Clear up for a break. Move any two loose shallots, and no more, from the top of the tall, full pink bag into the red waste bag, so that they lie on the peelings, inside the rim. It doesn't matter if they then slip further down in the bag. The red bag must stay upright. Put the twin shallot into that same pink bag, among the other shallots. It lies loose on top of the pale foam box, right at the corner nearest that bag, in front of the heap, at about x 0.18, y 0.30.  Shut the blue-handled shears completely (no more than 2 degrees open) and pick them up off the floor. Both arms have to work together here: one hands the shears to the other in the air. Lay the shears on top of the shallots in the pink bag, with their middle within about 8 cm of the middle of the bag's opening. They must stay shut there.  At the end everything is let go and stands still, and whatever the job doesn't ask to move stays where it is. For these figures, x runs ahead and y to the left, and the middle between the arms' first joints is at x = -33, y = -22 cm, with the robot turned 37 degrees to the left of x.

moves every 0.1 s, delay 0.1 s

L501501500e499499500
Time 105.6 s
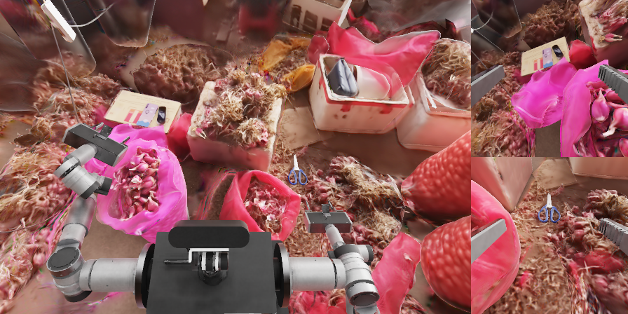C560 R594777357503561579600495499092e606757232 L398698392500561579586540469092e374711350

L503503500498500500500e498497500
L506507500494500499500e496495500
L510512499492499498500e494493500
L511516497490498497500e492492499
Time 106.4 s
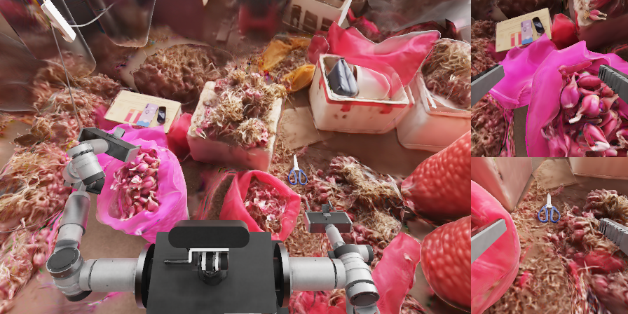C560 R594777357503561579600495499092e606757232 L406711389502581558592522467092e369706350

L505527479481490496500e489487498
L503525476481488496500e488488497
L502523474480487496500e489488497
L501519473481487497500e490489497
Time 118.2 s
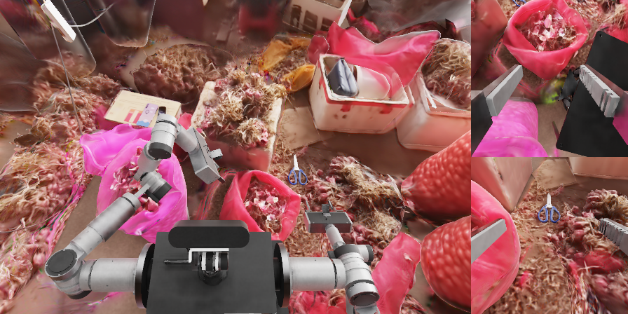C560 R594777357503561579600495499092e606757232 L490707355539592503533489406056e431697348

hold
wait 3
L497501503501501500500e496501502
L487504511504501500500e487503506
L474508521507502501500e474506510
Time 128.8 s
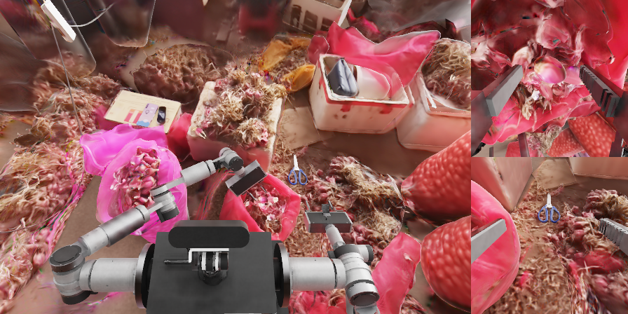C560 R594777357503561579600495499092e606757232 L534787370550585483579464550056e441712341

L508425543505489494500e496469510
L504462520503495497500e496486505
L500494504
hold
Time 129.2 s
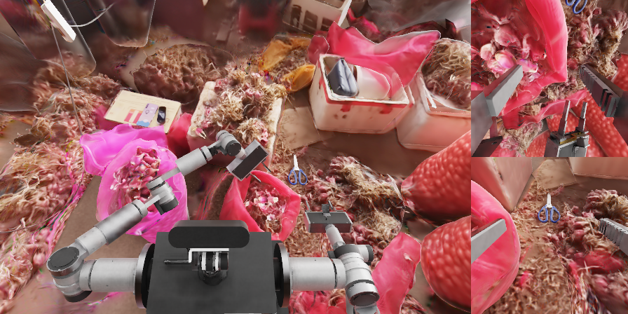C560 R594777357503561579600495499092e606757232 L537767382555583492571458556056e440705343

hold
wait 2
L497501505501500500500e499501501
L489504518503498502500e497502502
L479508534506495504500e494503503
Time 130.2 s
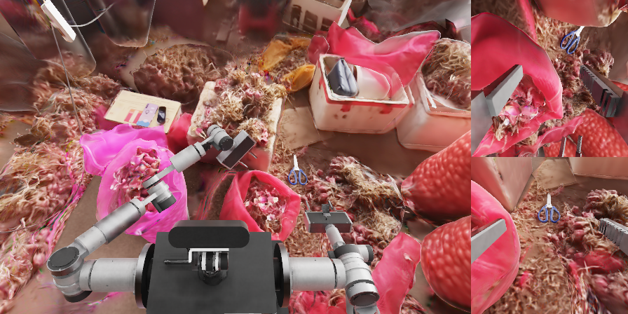C560 R594777357503561579600495499092e606757232 L520772405547587511568456558056e436707345

L430510567513488511500e483509506
L426508563512488511500e483509506
L424505557512489512500e484508505
L426502549511490512500e485508504
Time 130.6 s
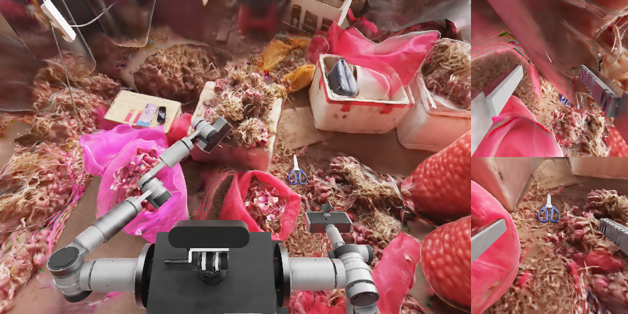C560 R594777357503561579600495499092e606757232 L485776437525589538565455561056e429710347

L433501540508491510500e487506503
L441500532507491509500e489504503
L453500522505494508500e491506502
L476500511503498504500e496503501
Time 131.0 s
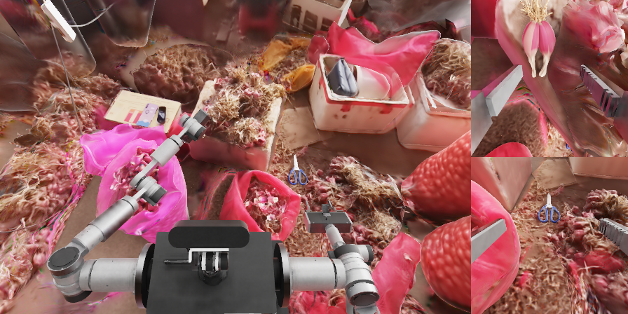C560 R594777357503561579600495499092e606757232 L462776450509587549564458564056e424712349

L492499504e498502500
L498500501
hold
hold
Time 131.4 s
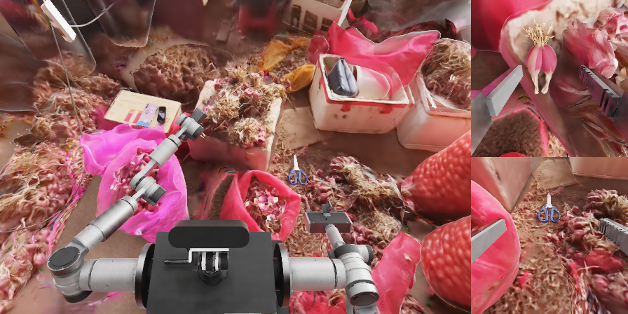C560 R594777357503561579600495499092e606757232 L458775452507586551564457563056e423712349

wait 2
L503507502e501495501
L505522506501502499500e501488503
L498529511503501498500e501486504
L491521511503498499500e502486503
L494508505e501487503
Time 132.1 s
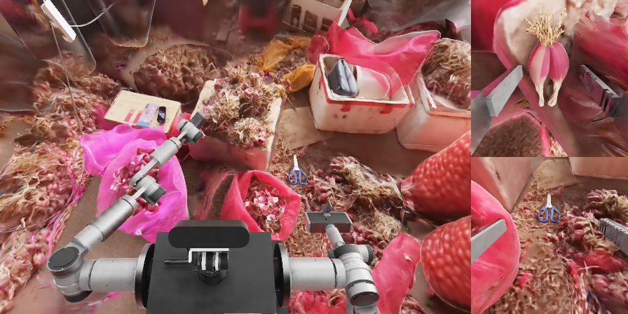C560 R594777357503561579600495499092e606757232 L457786455508585552564456562056e424710349

L500499502e496493504
Le495496504
Le496496503
Le496497503
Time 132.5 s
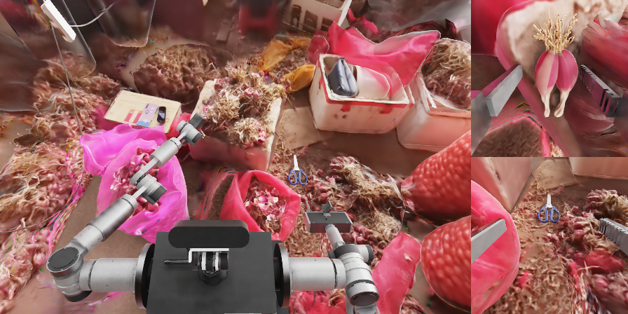C560 R594777357503561579600495499092e606757232 L457787455508584553564455562056e425708349

hold
hold
hold
hold
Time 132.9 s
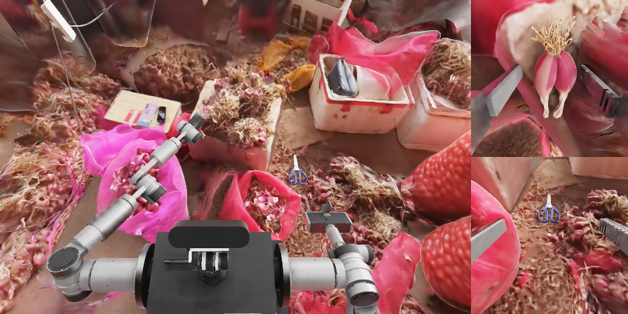C560 R594777357503561579600495499092e606757232 L457786456508584553564455562056e425708350

hold
hold
hold
L500500500500500500460
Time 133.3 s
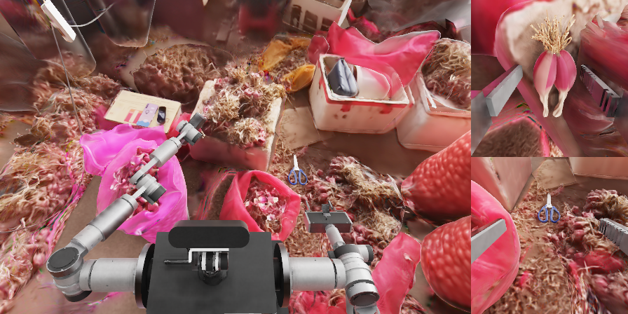C560 R594777357503561579600495499092e606757232 L457786456508584553564455562056e425708350

L500500500500500500460
L500500500500500500460
L500500500500500500462
L500500500500500500462
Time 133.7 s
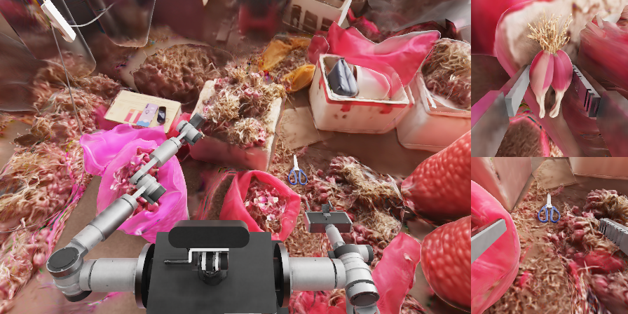C560 R594777357503561579600495499092e606757232 L457786456508584553564455562038e424708350

L500500500500500500462
L500494500
L500488500
L500486500
L499487499
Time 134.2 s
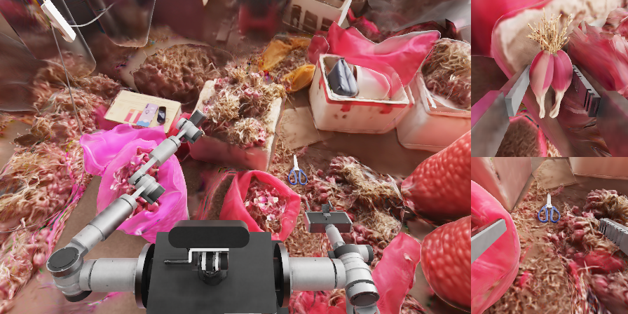C560 R594777357503561579600495499092e606757232 L458781456508584554564454562038e423709350

L499487499
L499493500
hold
hold
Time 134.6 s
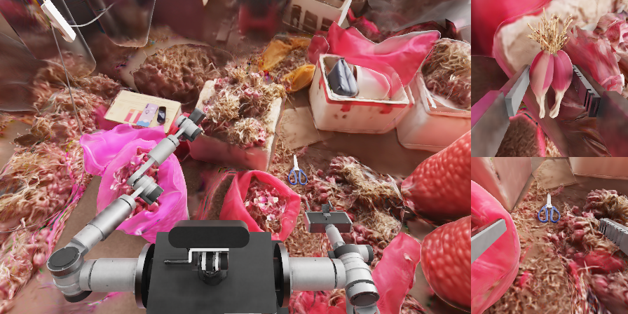C560 R594777357503561579600495499092e606757232 L457778456508584554564454562038e421711350

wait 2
L500498500e500497501
L498493501499500499490e497496502
L495487501498500497490e492496503
L494480500499500496490e486500504
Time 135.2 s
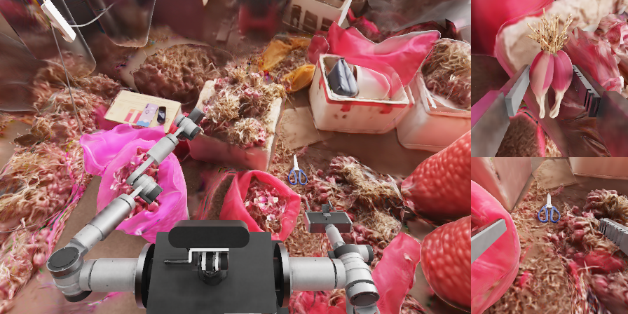C560 R594777357503561579600495499092e606757232 L456777456509585552563454563038e420710351

L492475499498500496490e482501505
L490470496497501495490e481497505
L491464492498503494490e476500505
L491460487498505495490e472498505
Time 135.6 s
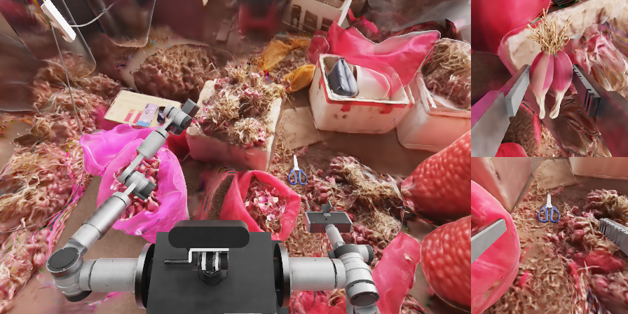C560 R594777357503561579600495499092e606757232 L453764455516585550560452563038e413709353

L491457482497507495490e471494505
L490455475497510496490e470493504
L489454468498512497490e467494503
L487455461499514499490e466494501
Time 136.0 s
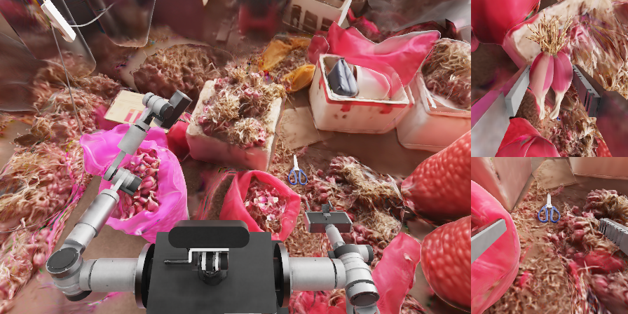C560 R594777357503561579600495499092e606757232 L449742443530586542566449556038e398707354

L485458454500517502490e466492500
L482462448500518504490e466491498
L477468445500519506490e466491497
L473474442501520509490e468491495
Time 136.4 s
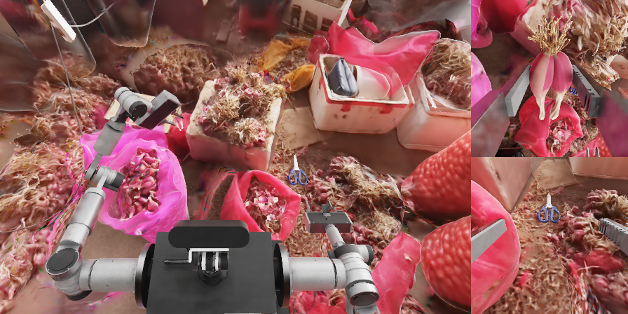C560 R594777357503561579600495499092e606757232 L443727424536587534579452538038e385704354

L469480442502519511490e469491494
L466486444502518512490e470491493
L464491448502517513490e473491493
L464495453502516514490e477492493
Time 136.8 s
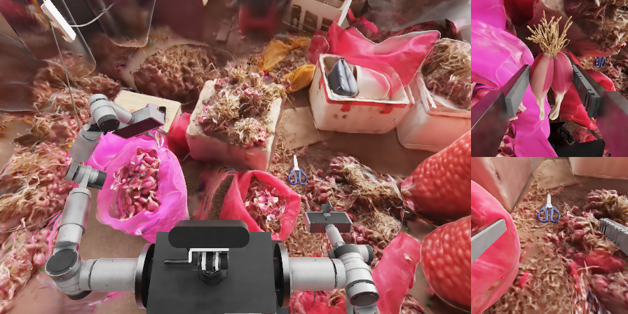C560 R594777357503561579600495499092e606757232 L428718396529592526595468508038e371700351

L465497459502514514490e480492493
L468498466501511512490e482493493
L473499474501509510490e486495494
L480500482501507508490e490497496
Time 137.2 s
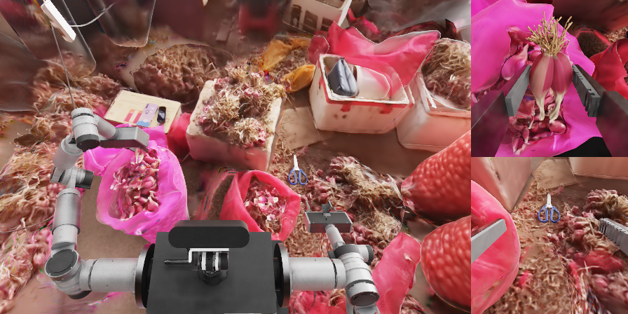C560 R594777357503561579600495499092e606757232 L416717382517596524598485491038e364697349

L488500490501504504490e494499497
L496500497e497500499
hold
hold
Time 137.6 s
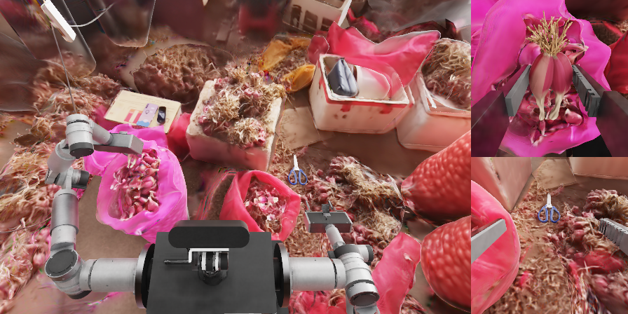C560 R594777357503561579600495499092e606757232 L411717378513596525599490486038e361698347

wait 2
L498515498501503502490e496510497
L494546491503512507490e487533490
L493566481503519510490e481547483
L495553480501516507490e485537484
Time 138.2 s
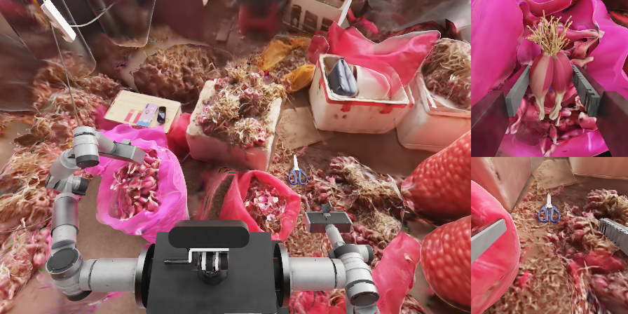C560 R594777357503561579600495499092e606757232 L410730375509596526596498473038e358704345

L498522490500507502490e493516492
L499504498
hold
hold
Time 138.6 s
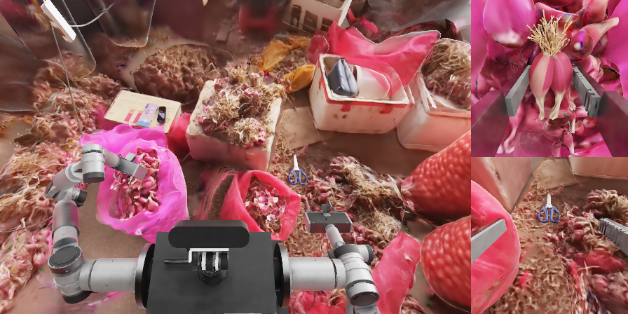C560 R594777357503561579600495499092e606757232 L409740371508596525593502463038e355712342

hold
R500500500500500500460 L500499501500500500516
R500500500500500500460 L500499500500500500516
R500500500500500500470 L500500500500500500513
R500500500500500500483
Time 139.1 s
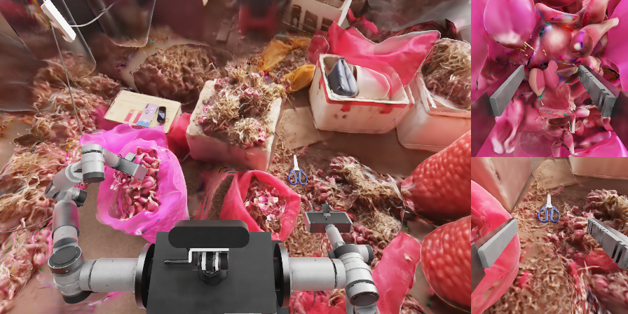C560 R594777357504561579600495499062e606757232 L409740371508596526593502463053e355712341

R500500500500500500495
hold
hold
hold
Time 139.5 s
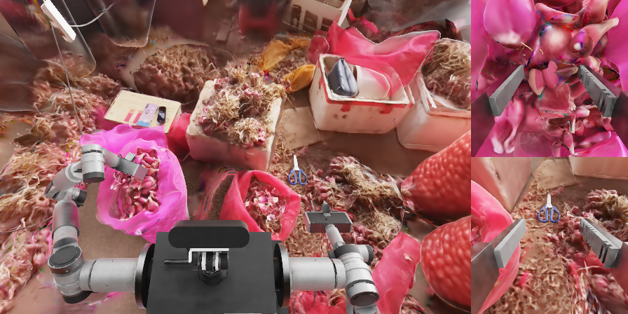C560 R594777357504561579600495499053e606757232 L409740371508596526593502463053e355712342

L502494502499497499500e505496504
L507481508497490497500e516487513
L513466512495485496500e527476520
L517458510494484496500e533469521
L517459505494486496500e531469517
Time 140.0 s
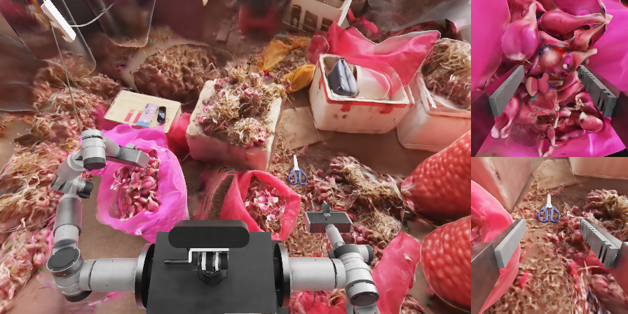C560 R594777357503561579600495499053e606757232 L413729375508597521598496480053e362706347

L512472501496491497500e520479510
L505489500499497499500e508491504
L501498500
hold
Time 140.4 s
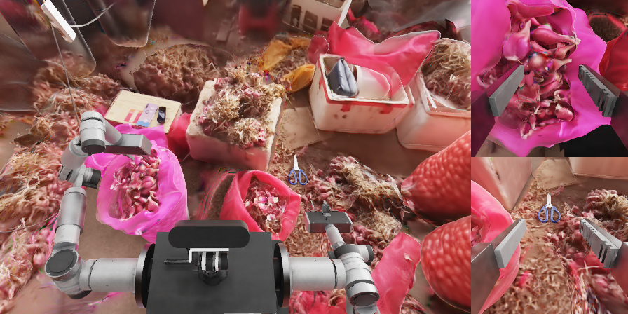C560 R594777357503561579600495499053e606757232 L417719376509598518599492491053e370698351

hold
hold
L503496502500500500460
L507492504500500500460
L509490505500500500460
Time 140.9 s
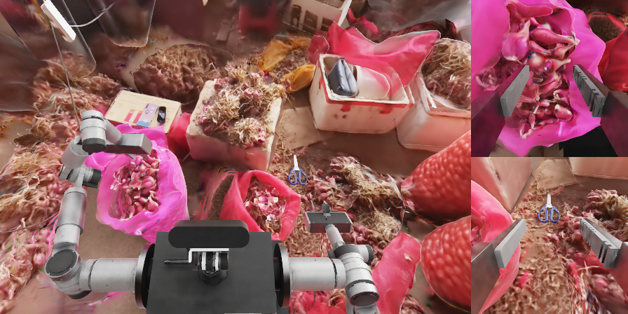C560 R594777357503561579600495499053e606757232 L418718377510598518599492491030e371697352

L509490506500500500470
L508490506500501500484e517496505
L506493504e517500504
L503498501
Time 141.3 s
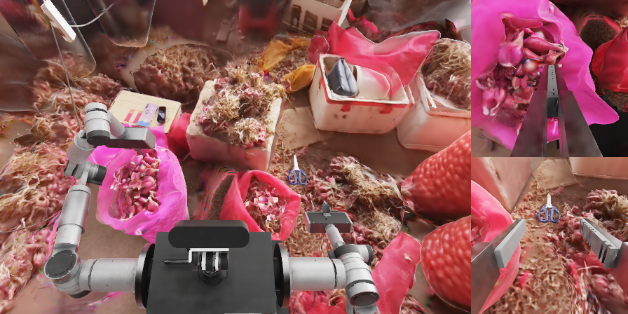C560 R594777357503561579600495499053e606757232 L421715379509598517599492491000e376694353

hold
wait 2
L503500501500499499500e501500500
L509502505499496497500e502501501
L518506511498493494500e504502501
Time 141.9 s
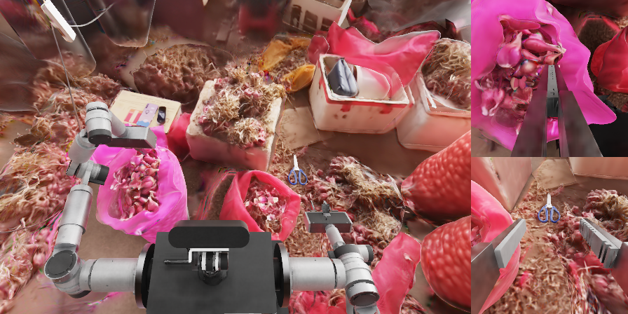C560 R594777357503561579600495499053e606757232 L422715380510598517599491492000e378694354

L525509517498490492500e506504501
L531511523497487490500e508505502
L536514530497484488500e509506502
L537517537497482488500e510508502
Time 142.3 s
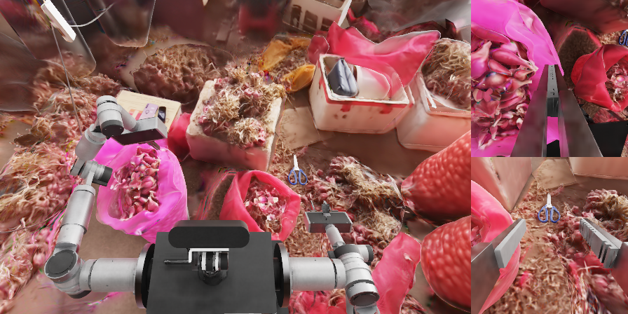C560 R594777357503561579600495499053e606757232 L436719390522596517596475513000e381697354

L537520543497480488500e512508502
L535523548498478487500e512509501
L531526553500477488500e512511501
L526530557501476489500e513510501
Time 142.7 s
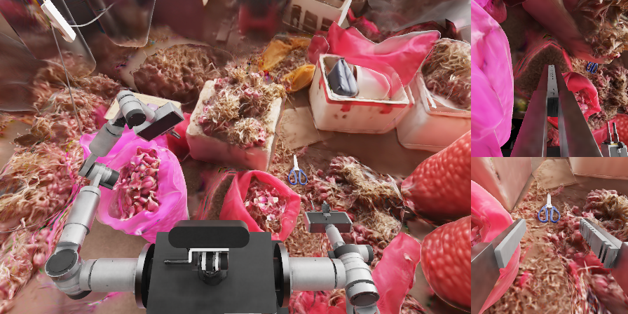C560 R594777357503561579600495499053e606757232 L451729411534591524580459544000e386700355

L521532559502477490500e514510501
L514534559503478492500e515510500
L508535557504479493500e514510500
L503534554506481493500e513511499
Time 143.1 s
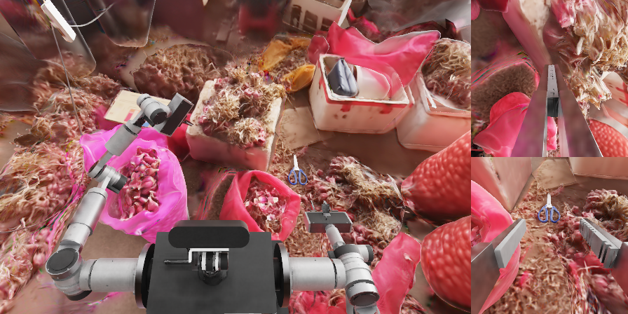C560 R594777357503561579600495499053e606757232 L458744438534585540553447566000e392705355

L499533550507483494500e512511499
L497532544507485496500e513509499
L495528538507488497500e513508499
L494524532507490497500e512508498
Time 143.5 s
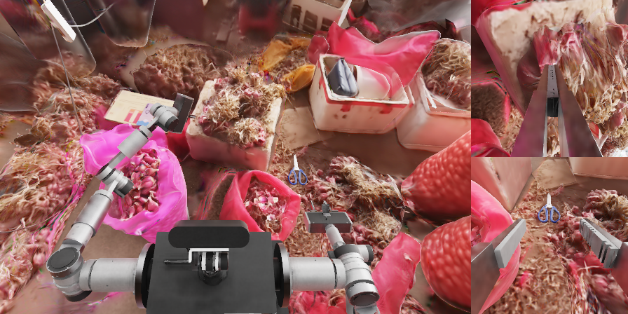C560 R594777357503561579600495499053e606757232 L456756456530578555535438570000e396709355

L495521526506492498500e510507498
L496517520505494499500e509505499
L497512515505496499500e506504499
L498509511504498499500e503504499
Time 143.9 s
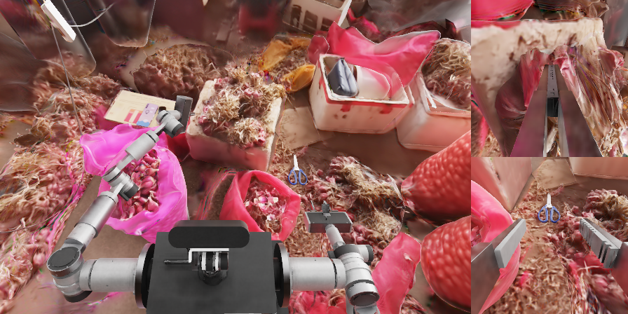C560 R594777357503561579600495499053e606757232 L454765467525571566524430567000e401711354

L499506506e503502499
L500502502e501501500
hold
hold
